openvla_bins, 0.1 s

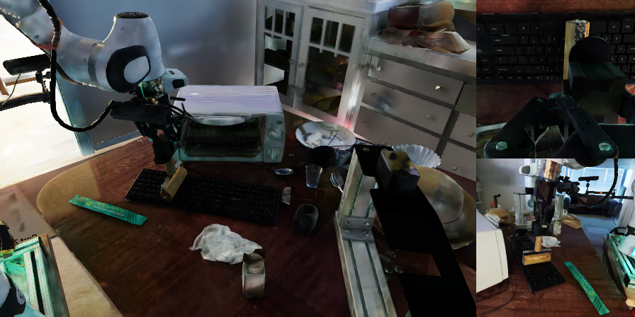R -199 -34 879, 5 76 65, -97 -13 22, 46. Camera 655, 0 -82 -57

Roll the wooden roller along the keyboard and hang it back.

138 129 126 128 128 128 16
